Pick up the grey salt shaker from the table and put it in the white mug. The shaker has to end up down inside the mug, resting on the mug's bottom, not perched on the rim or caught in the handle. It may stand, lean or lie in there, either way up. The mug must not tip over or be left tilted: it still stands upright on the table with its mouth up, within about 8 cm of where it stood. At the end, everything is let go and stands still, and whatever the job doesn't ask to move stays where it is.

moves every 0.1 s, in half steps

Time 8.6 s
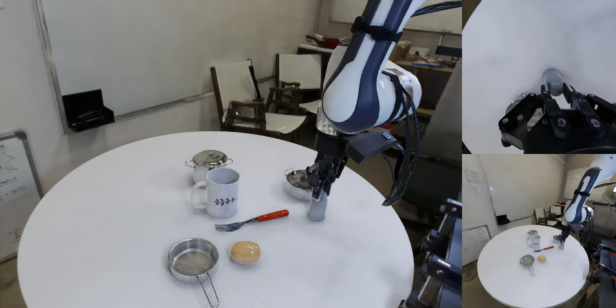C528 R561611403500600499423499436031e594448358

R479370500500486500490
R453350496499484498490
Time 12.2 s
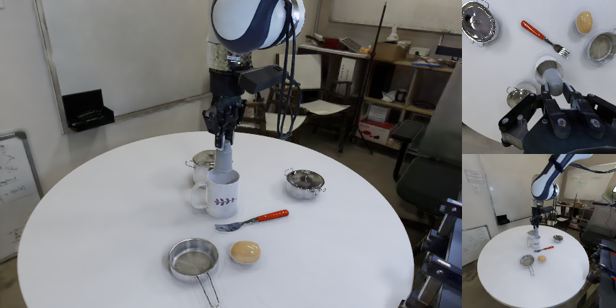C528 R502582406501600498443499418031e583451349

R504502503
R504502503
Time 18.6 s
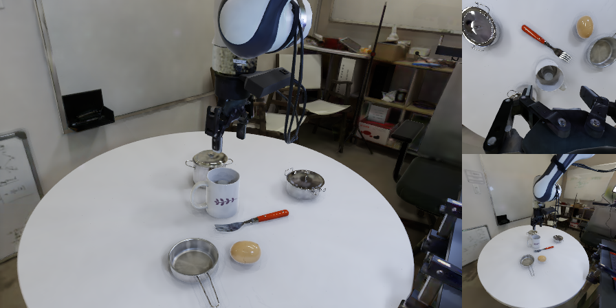C528 R505583404500600499443499418087e584450348

R504496500
hold
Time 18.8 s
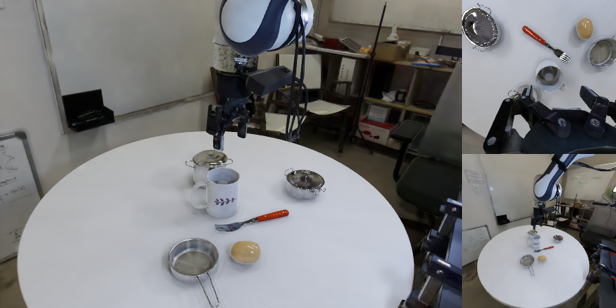C528 R506582404501600499443500418087e584449348

hold
R499504503
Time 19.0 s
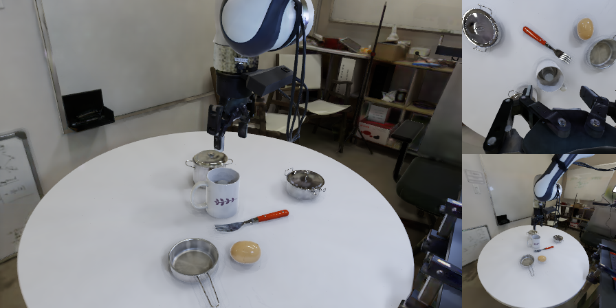C528 R506582404501600499443500418087e584449348

R497504504
R496502502
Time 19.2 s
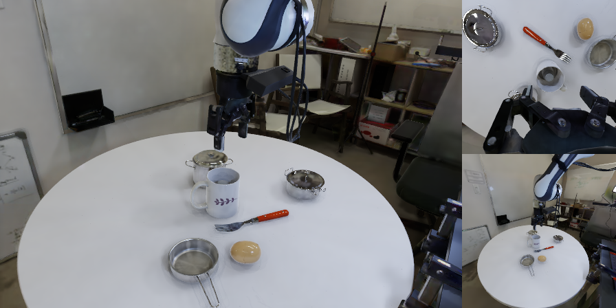C528 R506582404501600499443500418087e584449348

R496502502
R496502502
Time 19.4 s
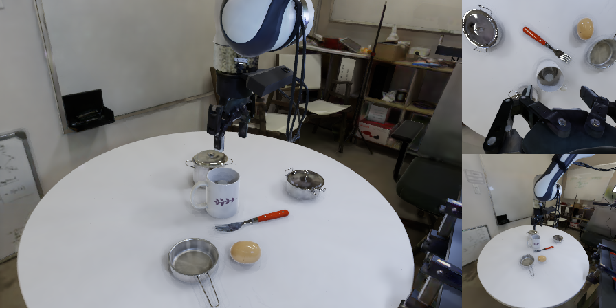C528 R506582404501600499443500418087e584449348

R496502502
R496502502
R496502502
R496502502
R496502502
R496502502
R496502502
R496502502
R496502502
R496502502
R496502502
R496502502
R498502501
hold
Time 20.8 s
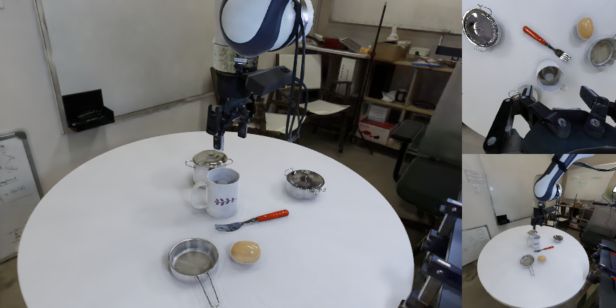C528 R506582405501600499443500418087e584449348

hold
hold
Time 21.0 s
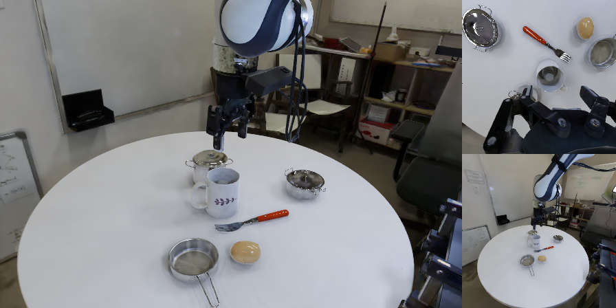C528 R506583405501600499443500418087e584449348

hold
hold
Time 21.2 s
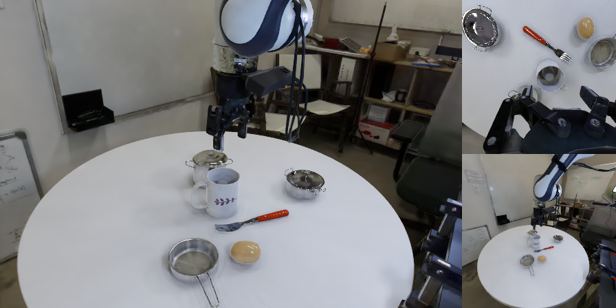C528 R506583405501600499443500418087e584449348

done
